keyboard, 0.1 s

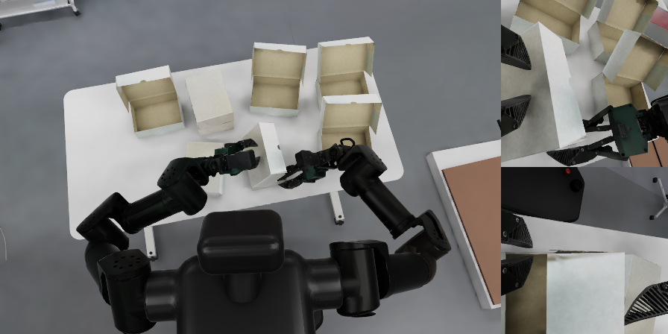R 86 1269 341, -68 72 -14, -21 0 98, 12. L 1 1158 410, 58 70 42, 18 39 -90, 34. Camera 1320, -1 95 30, 100 1 0

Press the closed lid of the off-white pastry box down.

R> d10 r12 w3 z7 L> d2 f2 x1
